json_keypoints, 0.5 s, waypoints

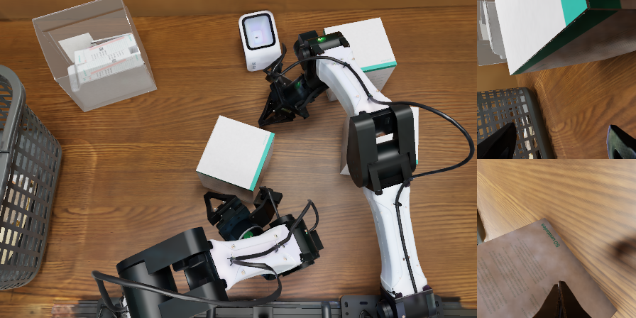R 418 -3 61, -30 71 -63, 5 -65 -76, 0. L 208 99 113, 66 59 -46, -35 -31 -89, 62. Camera 30 24 915, 33 3 -94, -1 -100 -4
{"right": {"points": [454.1, -87.9, 137.0, 417.2, 4.0, 68.5, 418.2, -9.0, 53.3]}, "left": {"points": [128.2, 28.2, 168.2, 193.7, 86.3, 76.6, 222.0, 111.3, 149.1]}}

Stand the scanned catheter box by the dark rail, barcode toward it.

{"right": {"points": [384.4, -117.8, 187.4, 386.4, -48.3, 89.1, 393.1, -64.7, 79.7]}, "left": {"points": [217.7, 67.1, 246.6, 198.3, 111.8, 128.6, 269.2, 148.3, 162.7]}}
